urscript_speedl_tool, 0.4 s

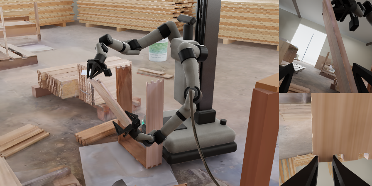R -258 487 1582, -39 66 -65, 75 -19 -64, 21. L -100 692 1518, -69 -60 40, 68 -35 64, 90. Camera 1087, 0 34 94, 100 0 0

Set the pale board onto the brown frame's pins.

speedl(in_tool([0.000, -0.021, 0.055, 0.21, -0.08, 0.18]), a=5) # right
rq_move(255) # right
speedl(in_tool([0.004, -0.009, 0.050, 0.14, -0.17, -0.41]), a=5) # left
rq_move(2) # left
